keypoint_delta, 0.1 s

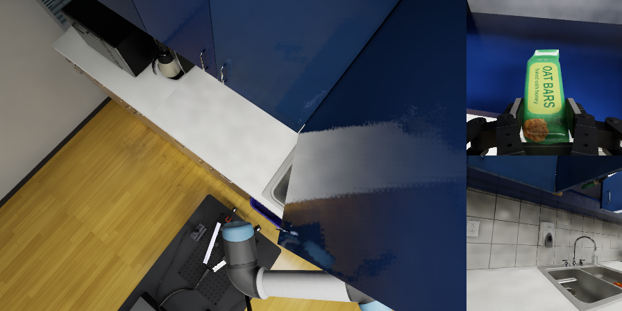R 515 718 148, 39 54 75, 89 0 -46, 40. Camera 1445, 0 96 27, 100 0 0

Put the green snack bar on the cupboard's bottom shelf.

R535539562533502481462502519
